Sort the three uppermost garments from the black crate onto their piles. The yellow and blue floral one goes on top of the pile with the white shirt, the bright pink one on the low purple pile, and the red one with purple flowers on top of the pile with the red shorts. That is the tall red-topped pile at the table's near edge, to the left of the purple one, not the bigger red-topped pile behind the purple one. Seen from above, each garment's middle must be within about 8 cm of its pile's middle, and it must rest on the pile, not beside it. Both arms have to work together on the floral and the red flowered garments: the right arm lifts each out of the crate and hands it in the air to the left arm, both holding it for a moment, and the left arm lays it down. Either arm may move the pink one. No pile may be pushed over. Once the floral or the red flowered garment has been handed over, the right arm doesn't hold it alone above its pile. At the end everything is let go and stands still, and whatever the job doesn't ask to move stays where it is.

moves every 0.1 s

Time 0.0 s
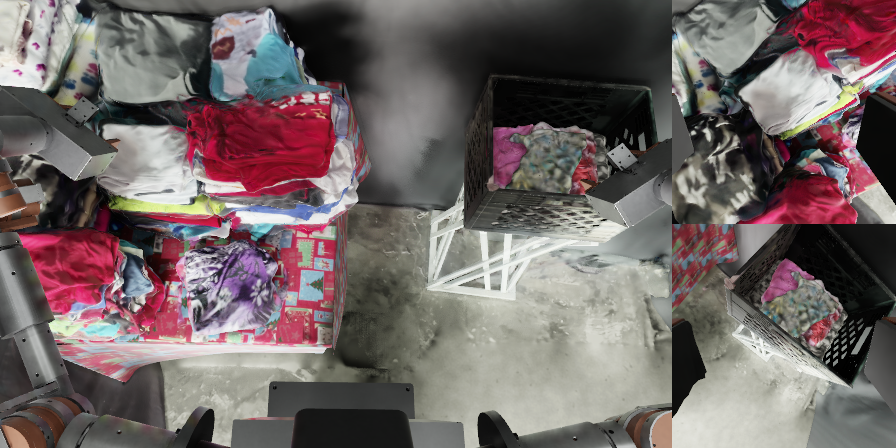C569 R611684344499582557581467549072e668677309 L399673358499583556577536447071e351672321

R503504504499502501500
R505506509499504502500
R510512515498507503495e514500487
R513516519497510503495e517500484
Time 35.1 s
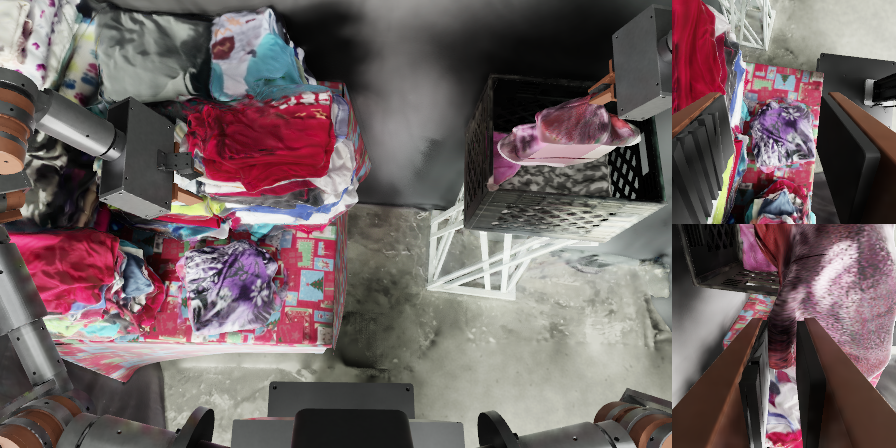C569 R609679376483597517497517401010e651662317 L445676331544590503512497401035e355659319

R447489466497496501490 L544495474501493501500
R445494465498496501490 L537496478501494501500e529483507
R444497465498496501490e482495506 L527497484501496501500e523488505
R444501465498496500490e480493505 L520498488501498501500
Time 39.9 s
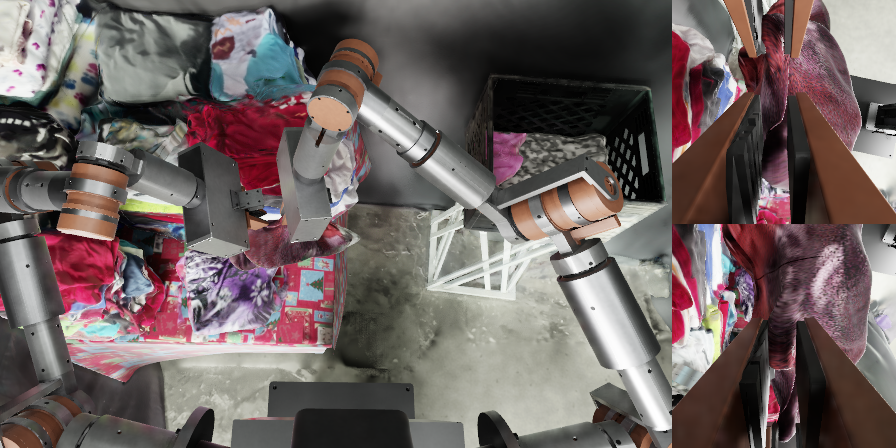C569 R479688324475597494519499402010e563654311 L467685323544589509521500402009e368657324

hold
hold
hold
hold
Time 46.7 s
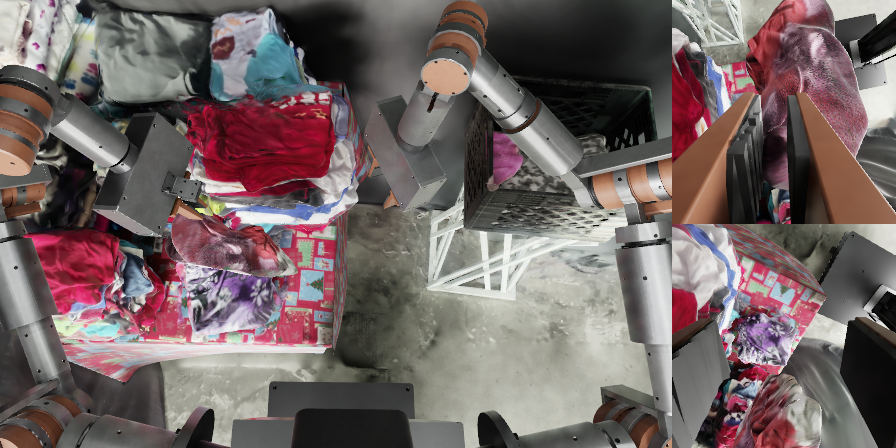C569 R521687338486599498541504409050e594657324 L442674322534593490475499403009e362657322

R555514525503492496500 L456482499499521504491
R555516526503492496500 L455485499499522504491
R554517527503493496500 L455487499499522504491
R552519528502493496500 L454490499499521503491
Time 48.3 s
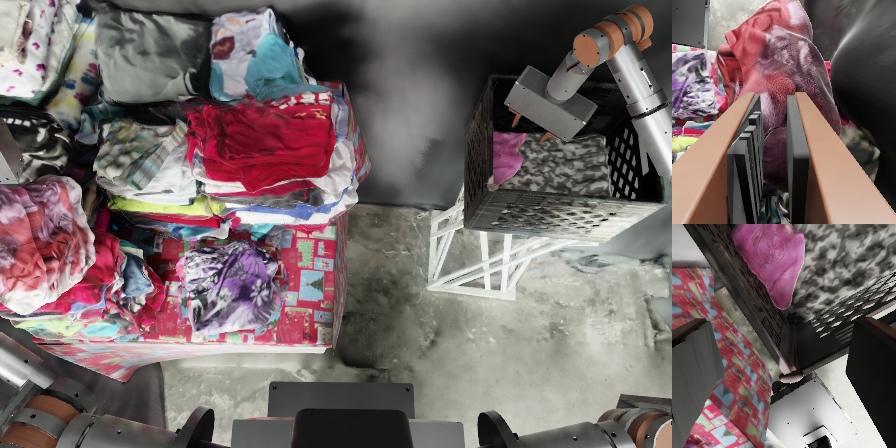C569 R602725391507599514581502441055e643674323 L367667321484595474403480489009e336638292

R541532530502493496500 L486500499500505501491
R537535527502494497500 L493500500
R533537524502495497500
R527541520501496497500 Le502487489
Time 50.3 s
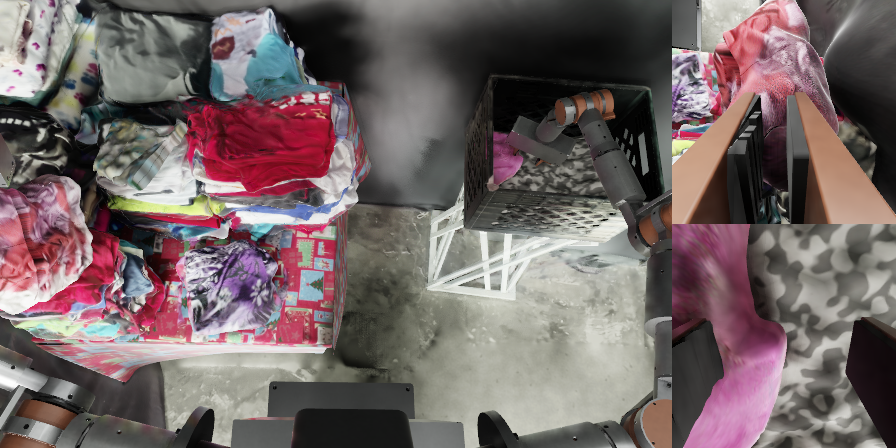C569 R625789410512597519587499451055e639704323 L364668321482595475402480492009e338626281

hold
hold
hold
hold
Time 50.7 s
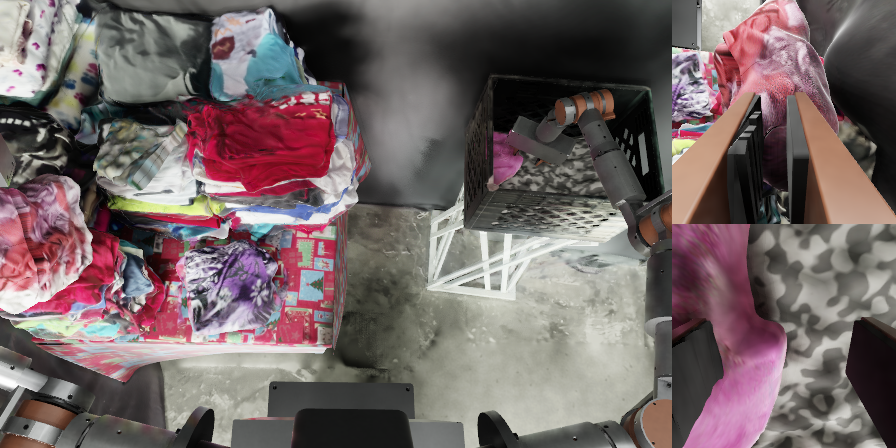C569 R625789410512597519587499451055e639704323 L364668321482595475402480492009e338626280

hold
hold
hold
R498500497500505501500 L498511498499500502492
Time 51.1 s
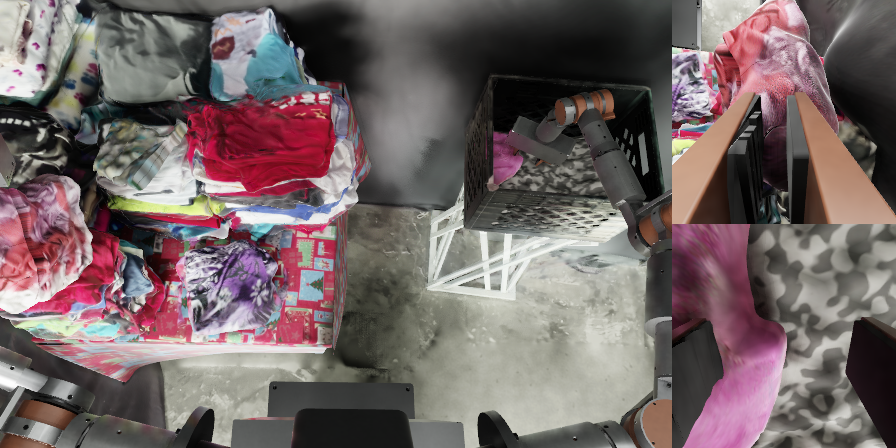C569 R625789410512597519587499450055e639704323 L364668321481595475403479492009e338626280

R497500494499510501500 L497521497498500502492
R497501493499511501500 L492525497496500503492
R497501493499511501500 L488525498496499504492
R498500496499506501500 L478523501496499505492e493507501
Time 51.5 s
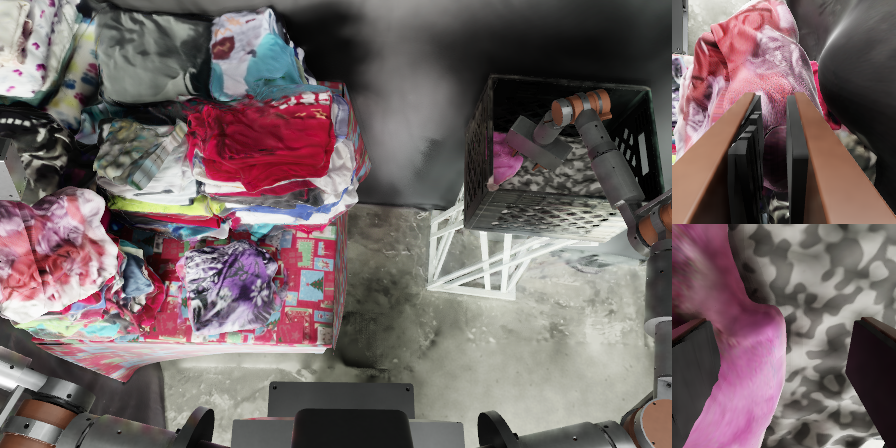C569 R624789407513598516578500437055e639704323 L360678320477593471404473492009e334630282

L469521503495499506492e494508502
L467521504495498506492
L468522505495498506492
L470523507495498506492
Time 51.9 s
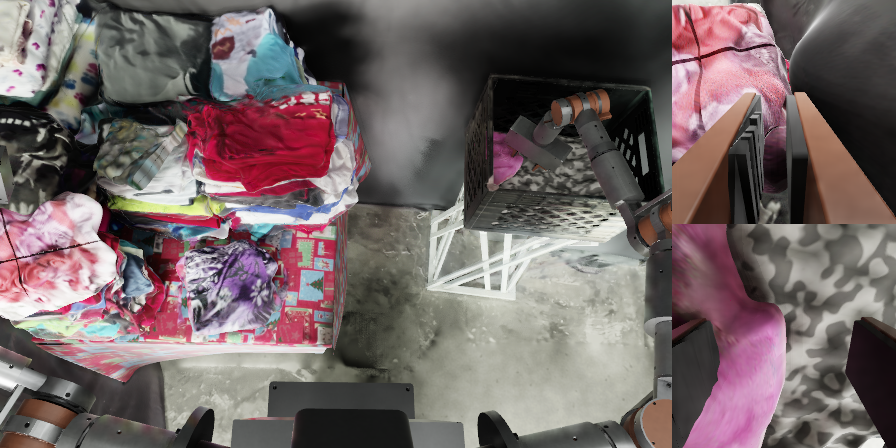C569 R624789407513598515578500437055e639704323 L346687323469588464407464492008e331635284

L471525509496499506492
L474525508496499506492e499507507
L476525507496499506492e501504507
L480523506497499505492
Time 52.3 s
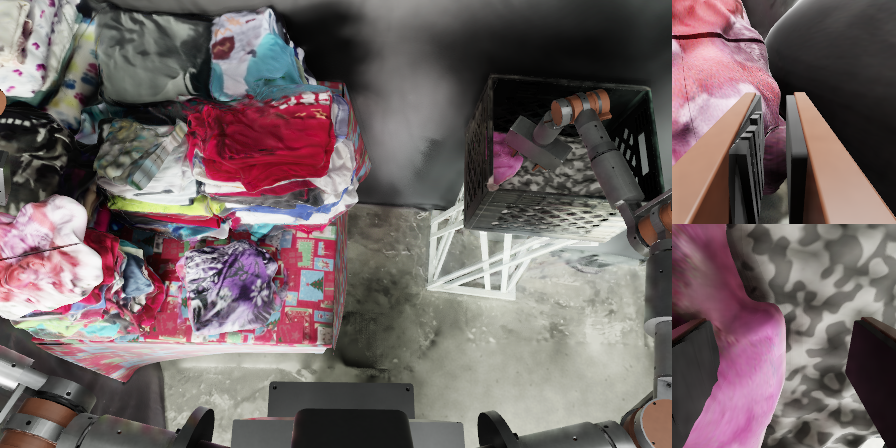C569 R624789407513598515578500437055e639704323 L336697326462583460410456493008e331638287

L485523506498499504492
L486524505498499504492
L486524505498499504492
L489521504498499504492
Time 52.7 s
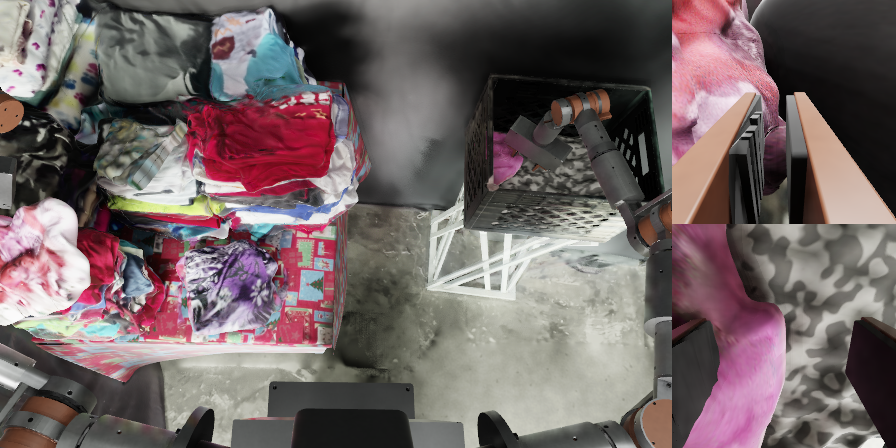C569 R624789407513598515578500437055e639704323 L330707329458580457413451493008e330643290

L491517503498499503492
L495509502
L498503500
hold
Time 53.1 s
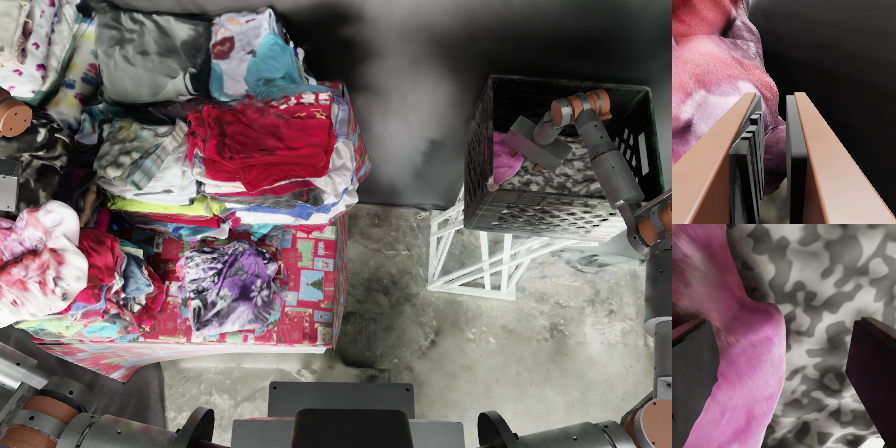C569 R624789407513598515578500437055e639704323 L328711329456578455415448493008e330645292

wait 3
R500501500
R500502500
R500503499
R500503500
R500503500
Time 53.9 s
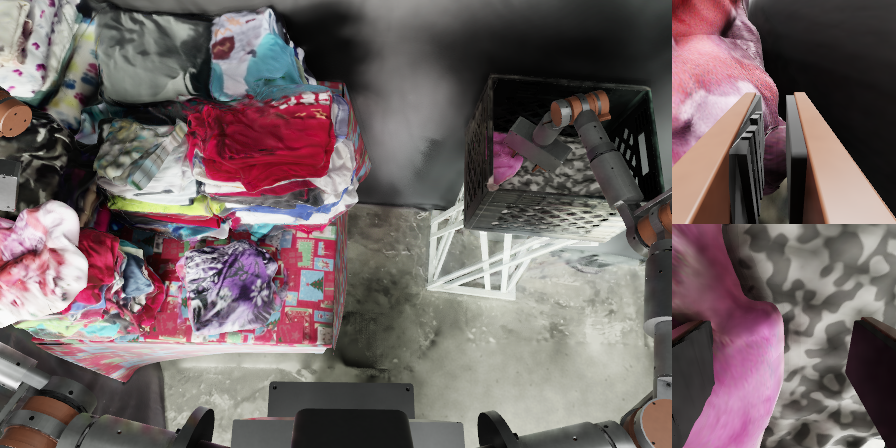C569 R624790407513598515578500437055e639705323 L328711329456578455415448493008e330645292

R499502500
R500502500
R500503500
R500503500
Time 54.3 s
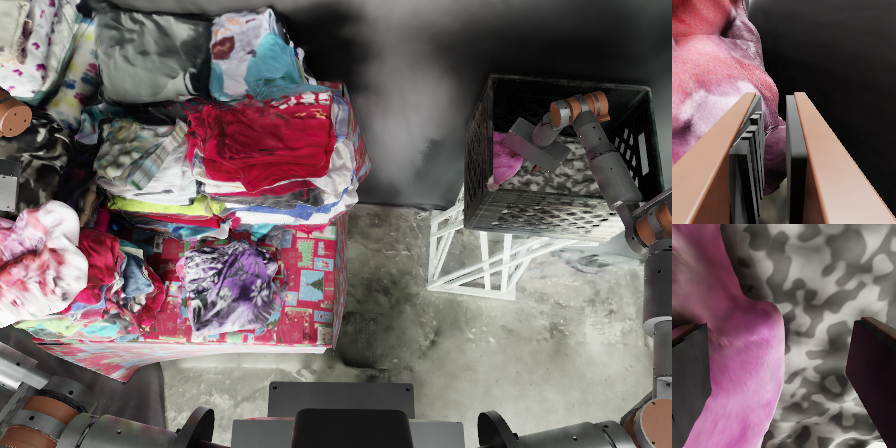C569 R624791407513598515578500437055e638705323 L328711329456578455415448493008e330645292

R500503500
R500503500
R500500500
R500500500
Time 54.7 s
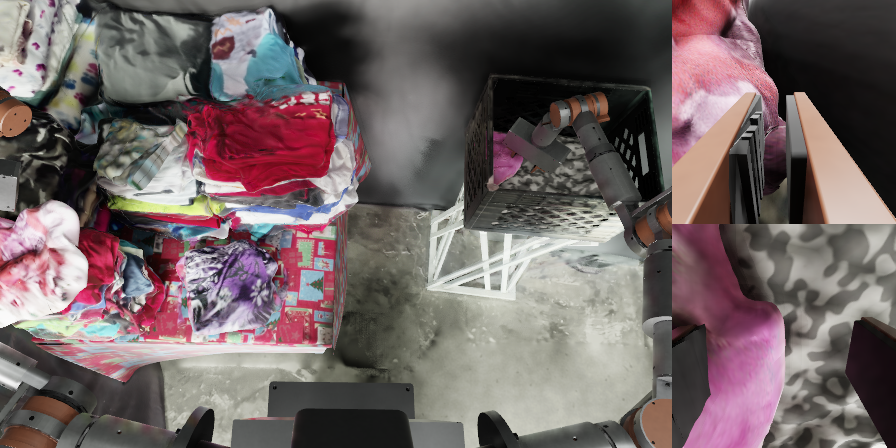C569 R624792407513598515578500437055e638705323 L328711329456578455415448493008e330645292

hold
hold
R500500500500500500463 L500501500
R500500500500500500463 L500503500
R500500500500500500482 L499504500
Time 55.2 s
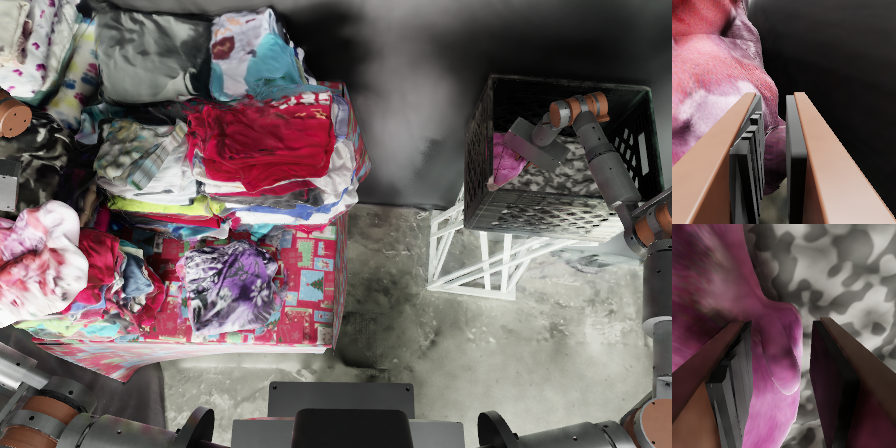C569 R623792407512598516578501437022e638705324 L328712329456578455415448493008e330645292

R500501500500500500495 L499503500
L500503500
R500501500 L500503500
R500501500 L499503500
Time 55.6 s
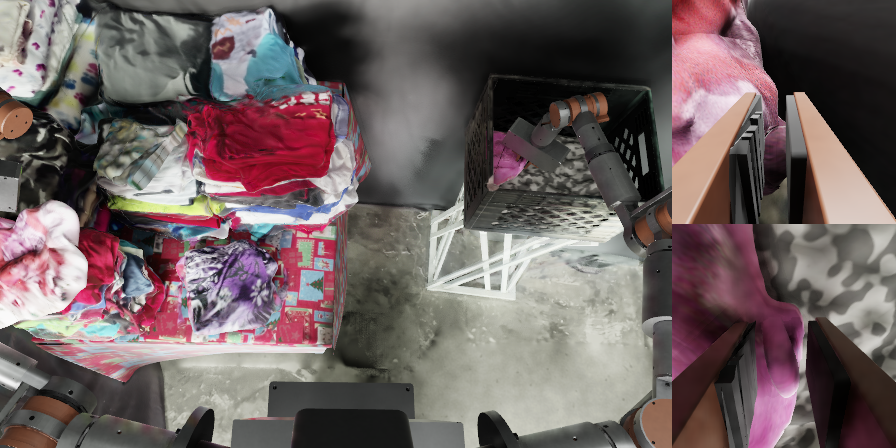C569 R623792407512598516578500437019e638706324 L327713330456578455415448493008e330645292

L499503500
R500502500 L500502500
L500502500
R500501500500500500481 L500502500
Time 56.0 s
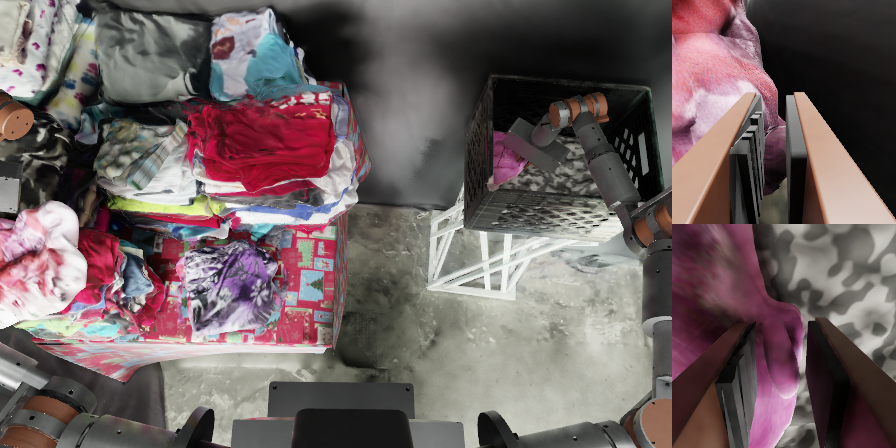C569 R624792407512598516578500438016e638706324 L327714330456578455415448493008e330646293

R500501500500500500481 L500503500
R500501500500502500488 L500503500
R500500500500502500489 L499502500
R499500500500501501489 L499502500
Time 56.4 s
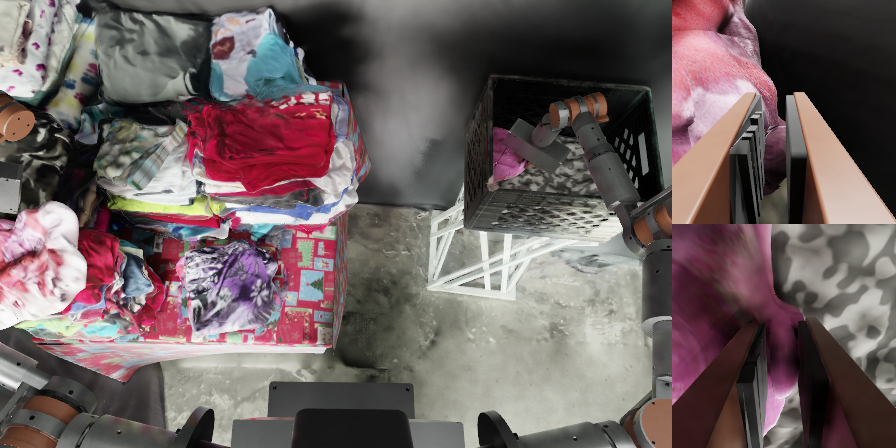C569 R624792407513598515579499438011e638706324 L327715329456578455415448493008e329646293

L500503500
L500502500
hold
hold
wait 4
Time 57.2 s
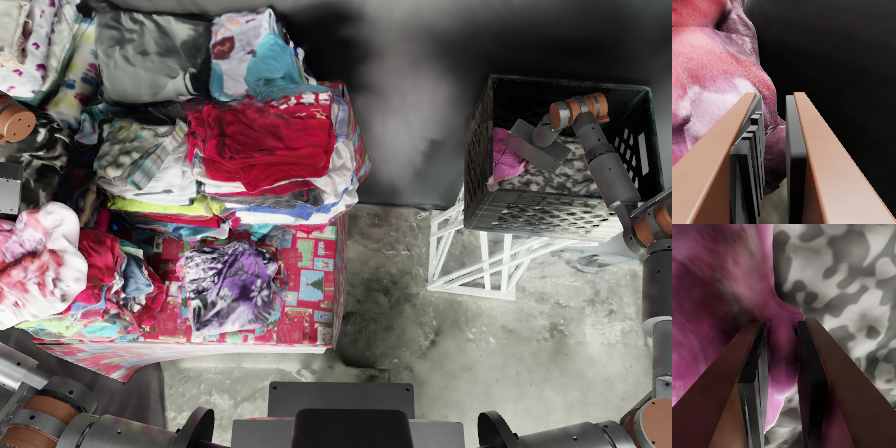C569 R624792407513598515579499439011e638706323 L327715330456578455415448493008e329646293

R501497499 L500500499500500500528
R502493498501500500490 L500500499500500500528
R503488498501498500490 L500500500500500500515
R505484497500497500490
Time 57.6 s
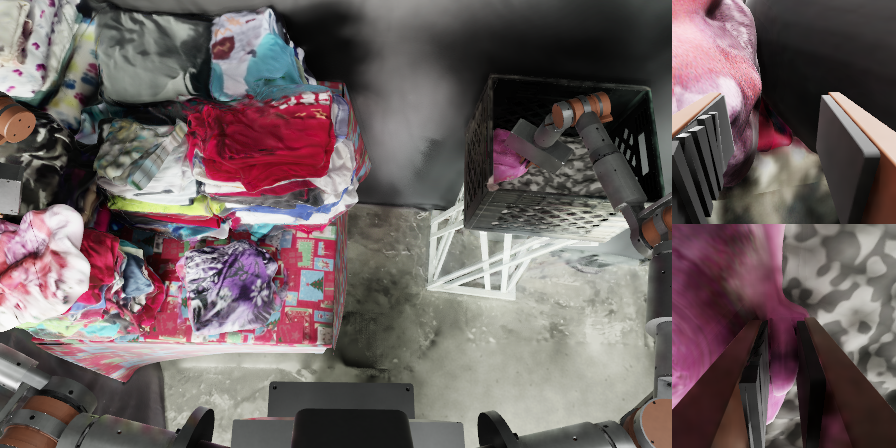C569 R624789406512598516580500439010e642704322 L327715329456578455415448493035e329646293

R508478496501495500490 L501494501500500500505
R511473496501494499490 L501489501500500500505
R515467495501492499490 L502482503500500500506
R515461495501491500490 L503477504500500500505
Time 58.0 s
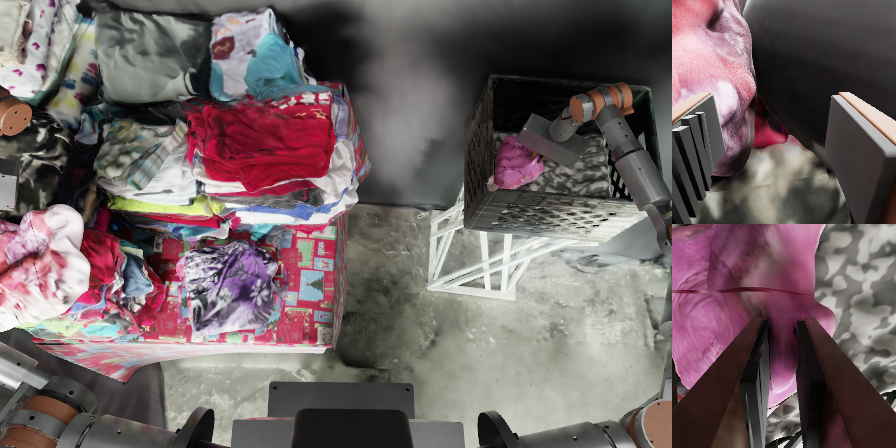C569 R628777403511598518586500449010e650699319 L328710330456578454415448493044e331644293

R517453495501490500490 L509471506502499499508
R516446496502488499490 L515467509503497497506
R513440496503488499490 L523469513505495493508
R508437495502488500490 L529473515507493491507
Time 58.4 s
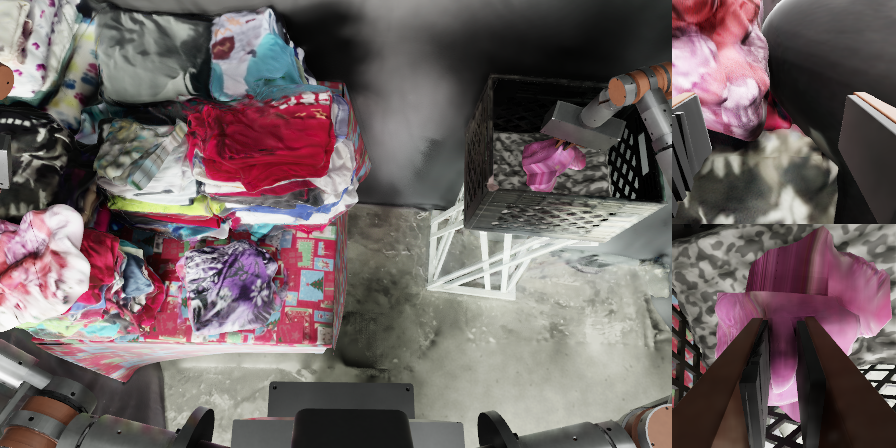C569 R634755400509597521594499465010e659689315 L335698334465583456412455485056e337637293

R500435493502488501490 L537477518509491489509
R494434492502489501490 L544480521510489486507
R486435488501491502490 L548481523511488485509
R478436486501492503490 L550482524511487484507
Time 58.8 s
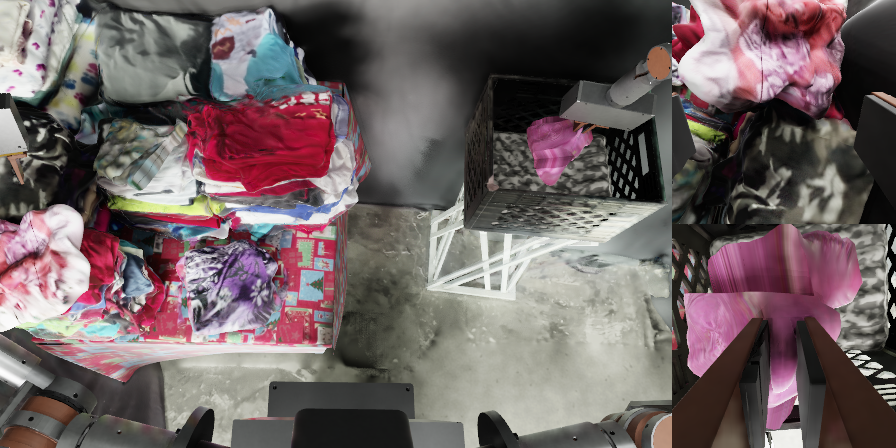C569 R630728395503597522598502479010e661678313 L355689343491594466409479465070e343632294

R470442481501494503490e495483502 L543485521510489486500
R464449476501496504490e493486503 L535488517508491489500
R457460472500496505490 L526491512506493492500e498503500
R453468468499497505490 L519493509505495494500e496504500
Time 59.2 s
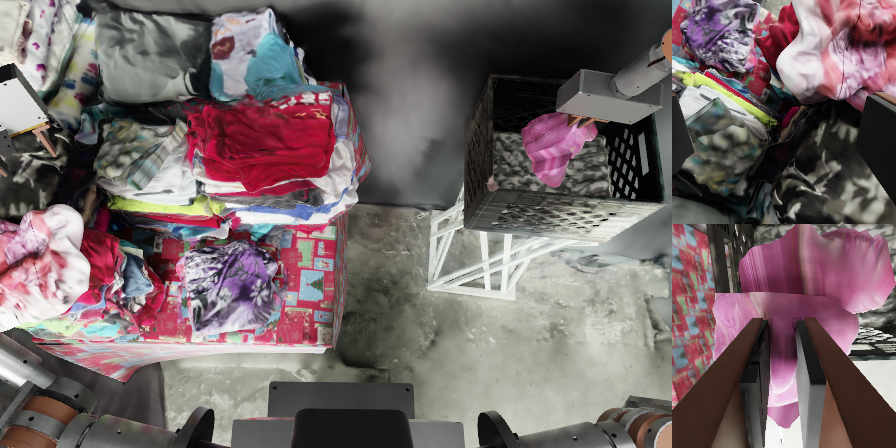C569 R614709384496598522599508485010e659672314 L369684350510597477412497452071e344630294

R449478464499498505490 L509497504502498496500
R447486462500497505490 L502499501
R445495460499497505490
R443500459499498505490
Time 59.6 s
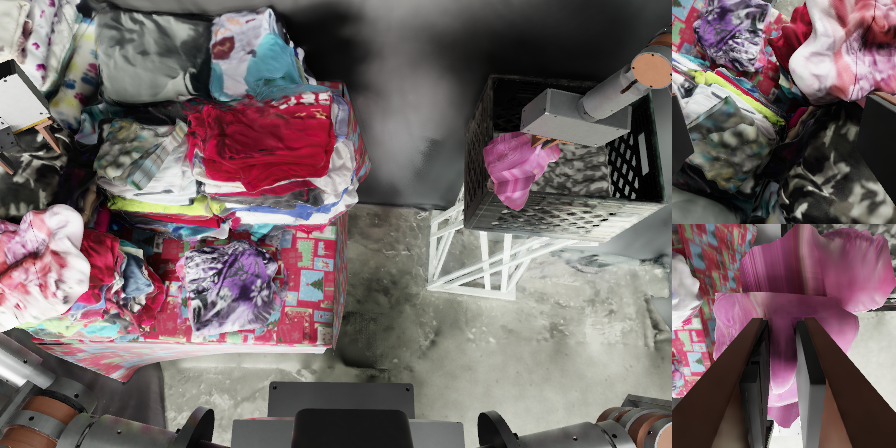C569 R591703367488597520598515487010e655671317 L370684350512597478413500450071e344631294

R442504460499497504490
R442506460499497504490
R441509460499497505490e472510515
R441511461499497505490e468512516
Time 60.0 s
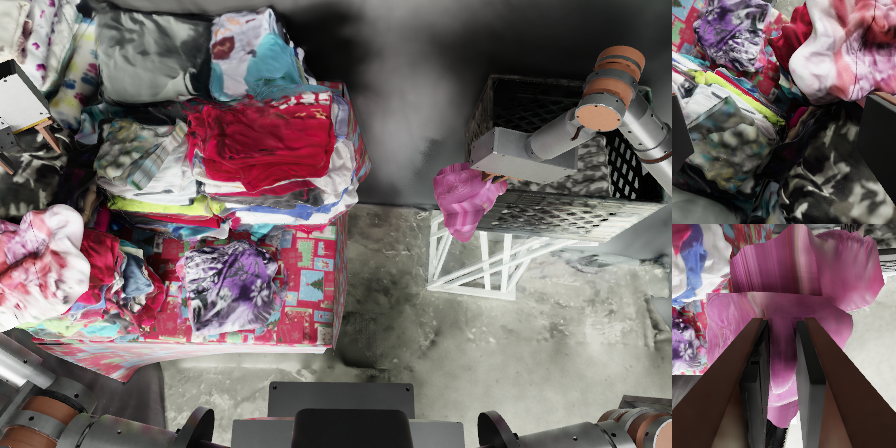C569 R566706351481596519597522489010e645674322 L370684350512597478413500450071e344631294

R440513463498497505490
R440514464499497504490
R439516465499497504490
R439517466499497505490
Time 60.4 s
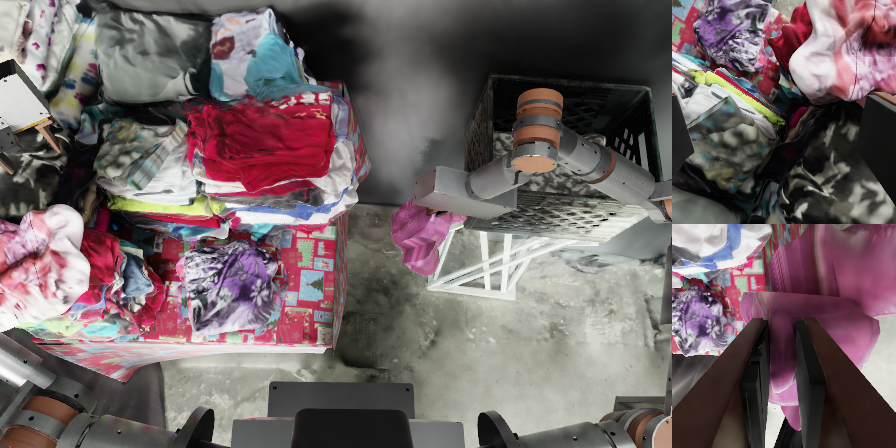C569 R540712336473595516595529491010e628677328 L370684350512597478413500450071e344631294

R438520468498497505490
R438521471498497505490
R437523475499498505490
R436525478499498504490
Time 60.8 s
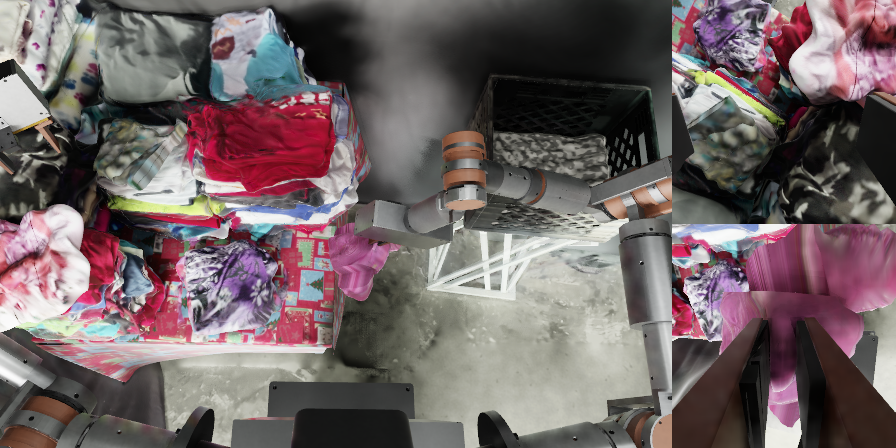C569 R513721326465593514593536494010e608684330 L370684350512597478413500450071e344631294

R436527482498497504490e447526496
R436527486498497505490e449528493
R435529489498498505490
R435530492498498504490
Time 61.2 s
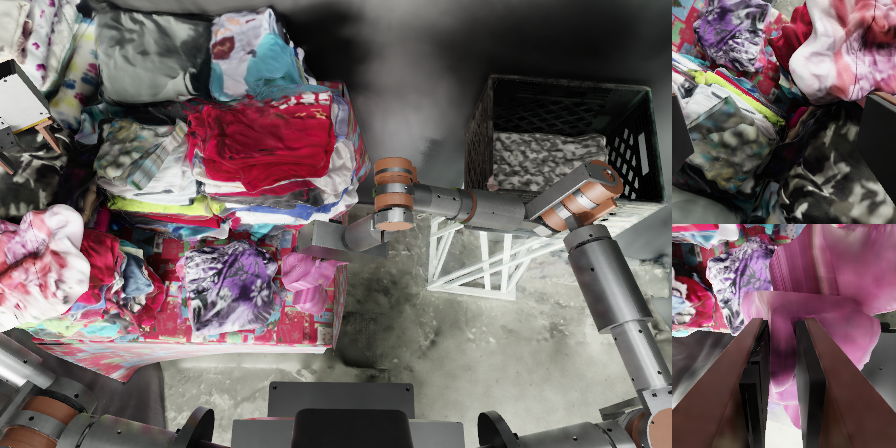C569 R486733322459590511591542496010e588694327 L370684350512597478413500450071e344631294

R436531495498498504490
R436531497498498505490
R440530497499498505490
R445528497499498504490
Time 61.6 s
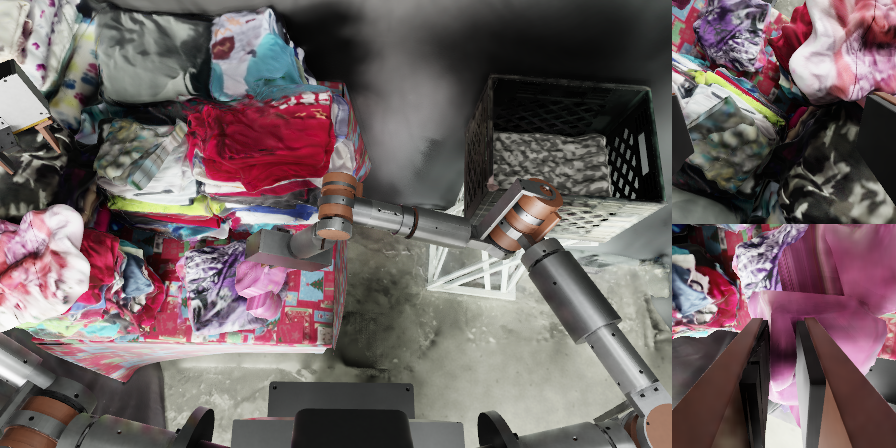C569 R459746322452587509587549497010e570701320 L370684350512597478413500450071e344631294

R454523498498498503490
R461519498498499502490
R471514498
R479510498500499502490
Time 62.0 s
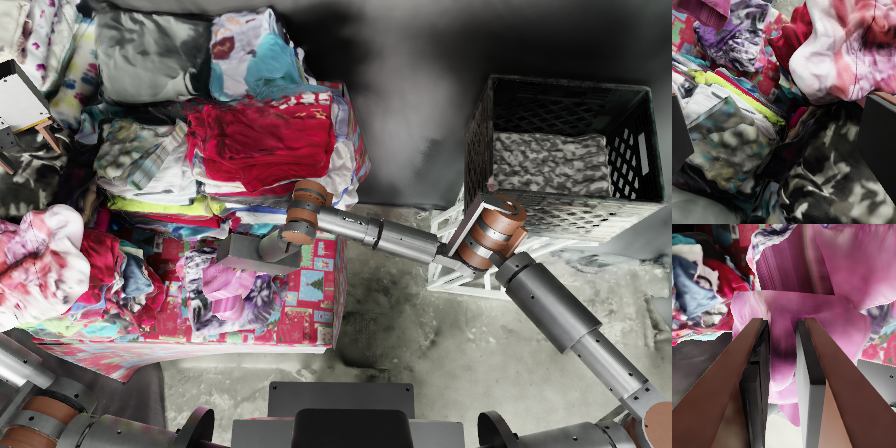C569 R445753322449586507586551498010e558704313 L370684350512597478413500450071e344631294

R489505499
R497502499
hold
hold
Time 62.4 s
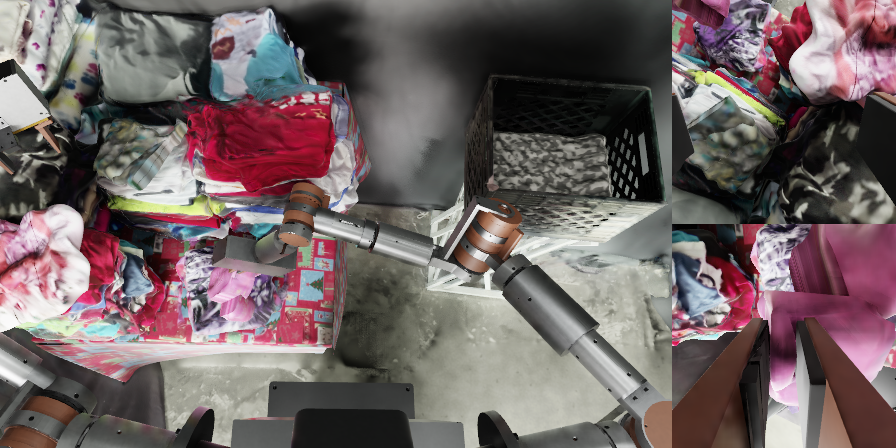C569 R443754322448585506586552499010e557705312 L370684350512597478413500450071e344631294

hold
hold
hold
hold
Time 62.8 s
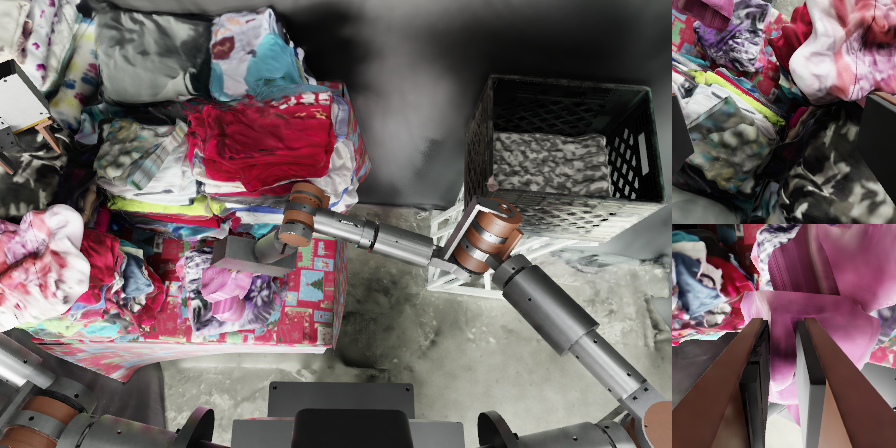C569 R443754322448585506586552499010e557705312 L370684350512597478413500450071e344631294

hold
hold
hold
hold
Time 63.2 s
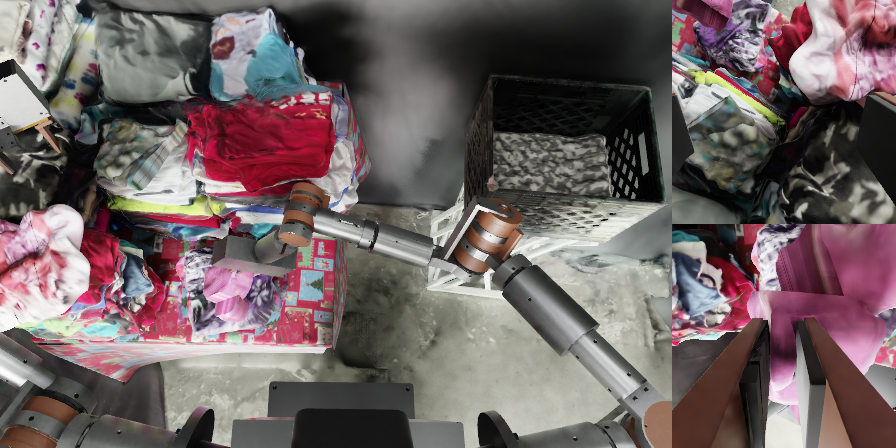C569 R443754322448585506586552499010e557705312 L370684350512597478413500450071e344631294

hold
hold
hold
hold
